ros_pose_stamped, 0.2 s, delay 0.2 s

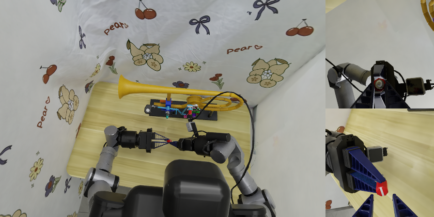R 342 15 184, 27 74 -62, 35 -67 -65, 26. L 352 41 167, 5 -100 0, 89 4 45, 15. Camera 20 56 1292, 41 2 -91, 7 -100 1
right_pose: {position: {x: 0.3422, y: 0.0145, z: 0.1839}, orientation: {x: -0.893, y: -0.109, z: -0.201, w: 0.388}}
right_gripper: {position: 0.0260}
left_pose: {position: {x: 0.3519, y: 0.0415, z: 0.1671}, orientation: {x: 0.594, y: 0.384, z: -0.356, w: 0.611}}
left_gripper: {position: 0.0152}

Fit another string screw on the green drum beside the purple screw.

right_pose: {position: {x: 0.3457, y: 0.0227, z: 0.1784}, orientation: {x: -0.892, y: -0.109, z: -0.200, w: 0.390}}
right_gripper: {position: 0.0256}
left_pose: {position: {x: 0.3519, y: 0.0415, z: 0.1672}, orientation: {x: 0.594, y: 0.384, z: -0.356, w: 0.610}}
left_gripper: {position: 0.0000}
